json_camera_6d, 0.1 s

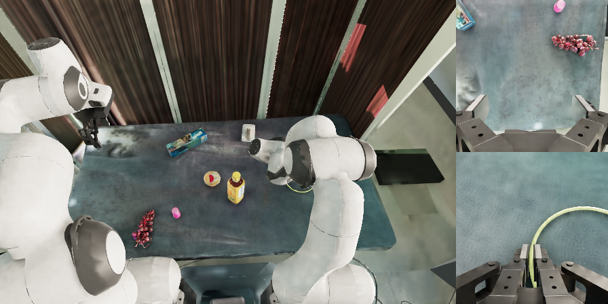R 316 63 1281, 64 25 72, 34 75 -56, 5. L -411 -56 857, 1 57 82, 1 82 -57, 85. Camera 1111, -1 -57 -82
{"right": {"position": [0.316, 0.063, 1.281], "rotation": [0.688, -0.605, -0.400, 0.335, 0.754, -0.565], "gripper": 0.005}, "left": {"position": [-0.411, -0.056, 0.857], "rotation": [1.000, -0.011, -0.006, 0.006, 0.819, -0.574], "gripper": 0.085}}

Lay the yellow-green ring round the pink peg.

{"right": {"position": [0.316, 0.047, 1.258], "rotation": [0.688, -0.605, -0.400, 0.335, 0.754, -0.565], "gripper": 0.000}, "left": {"position": [-0.411, -0.056, 0.857], "rotation": [1.000, -0.010, -0.007, 0.004, 0.819, -0.574], "gripper": 0.085}}
